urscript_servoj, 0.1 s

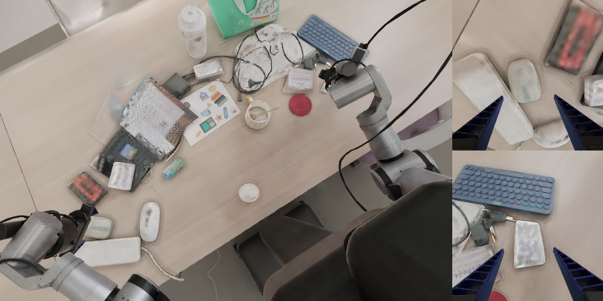R joints -16 -20 -8 -102 7 89 -35, 387 -449 61, 32 -50 -81, -84 -54 0, 87. L joints -40 48 11 -47 34 89 76, 402 533 72, 9 7 -99, 61 -79 0, 91. Camera 248 114 928, 15 -10 -98, -53 -85 0
servoj([-0.2802, -0.3523, -0.1339, -1.7744, 0.1303, 1.5598, -0.6183]) # right
rq_move(42) # right
servoj([-0.7055, 0.8435, 0.2001, -0.8156, 0.5906, 1.5506, 1.3275]) # left
rq_move(30) # left

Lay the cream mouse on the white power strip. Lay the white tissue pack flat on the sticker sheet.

servoj([-0.2808, -0.3794, -0.1140, -1.7484, 0.1094, 1.5412, -0.5879]) # right
rq_move(43) # right
servoj([-0.7304, 0.8412, 0.1934, -0.7544, 0.5877, 1.5254, 1.3398]) # left
